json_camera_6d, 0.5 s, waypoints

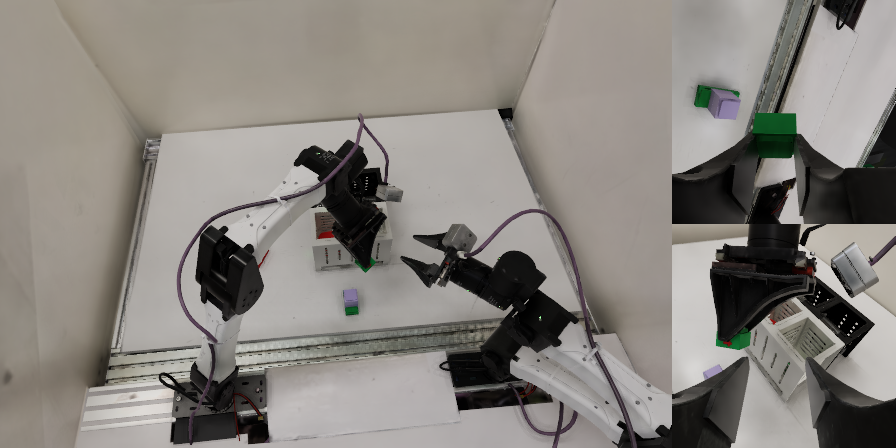R 150 49 806, -83 -46 32, 54 -81 23, 46. L 58 70 872, 58 66 47, 39 28 -88, 31. Camera 966, -2 -53 -85
{"right": {"position": [0.150, 0.049, 0.806], "rotation": [-0.158, -0.362, -0.919, 0.542, -0.809, 0.226], "gripper": 0.046}, "left": {"position": [0.058, 0.070, 0.872], "rotation": [0.716, -0.692, 0.094, 0.389, 0.283, -0.877], "gripper": 0.031}}

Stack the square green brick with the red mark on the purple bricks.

{"right": {"position": [0.179, 0.032, 0.774], "rotation": [-0.200, -0.389, -0.899, 0.498, -0.831, 0.248], "gripper": 0.048}, "left": {"position": [0.044, 0.089, 0.902], "rotation": [0.869, -0.492, 0.055, 0.347, 0.526, -0.776], "gripper": 0.021}}
